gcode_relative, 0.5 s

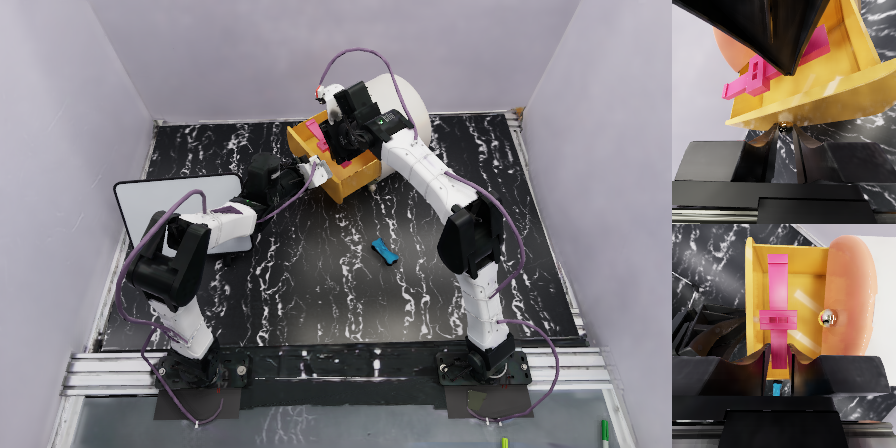R 462 6 200, 58 40 -71, 59 -81 2, 24. L 457 80 140, 72 -64 -28, -65 -46 -61, 23. Camera -187 11 955, 51 0 -86, -1 -100 -1

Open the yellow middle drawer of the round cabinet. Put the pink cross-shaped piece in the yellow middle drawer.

T1 G91 G1 X8.9 Y-0.5 Z-47.8 A-2.5 B3.0 C-0.1 S0.0
T2 G91 G1 X0.0 Y0.0 Z0.0 A0.0 B0.0 C0.0 S0.0
